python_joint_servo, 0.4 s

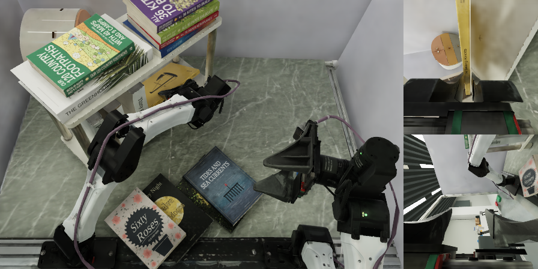R joints -6 29 48 -22 -83 93, 78 -139 390, 23 97 0, -9 2 -100, 86. L joints -44 132 108 -39 -61 26, 454 86 137, 76 48 -43, -32 -30 -90, 13. Camera -180 6 957, 52 -4 -86, -1 -100 4
right.servo_j([-0.097, 0.507, 0.842, -0.379, -1.444, 1.623])
right.gripper.move(0.086)
left.servo_j([-0.762, 2.299, 1.886, -0.687, -1.070, 0.452])
left.gripper.move(0.013)

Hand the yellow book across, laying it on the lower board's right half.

left.servo_j([-0.741, 2.273, 1.862, -0.639, -1.002, 0.488])
left.gripper.move(0.030)
